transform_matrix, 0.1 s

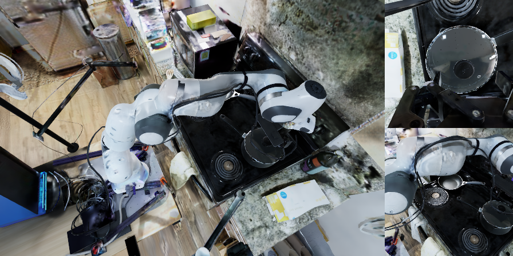R 650 -235 296, 1 0 -100, 10 100 0, 88. Camera 178 -382 1045, 21 41 -89, 90 -45 0
matrix: -0.995 0.098 0.007 0.650 0.098 0.995 0.004 -0.235 -0.007 0.005 -1.000 0.296; gripper: 0.088

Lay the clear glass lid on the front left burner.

matrix: -0.995 0.099 0.009 0.667 0.099 0.995 0.003 -0.231 -0.008 0.004 -1.000 0.261
